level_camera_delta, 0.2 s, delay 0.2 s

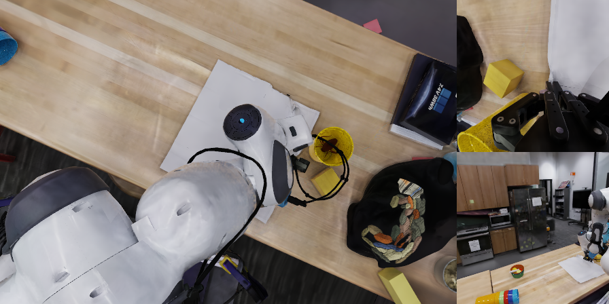R 156 1028 35, 37 91 -18, -81 42 40, 9. Camera 1062, 1 100 6, 100 -1 0

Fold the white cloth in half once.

R485470506500500500521
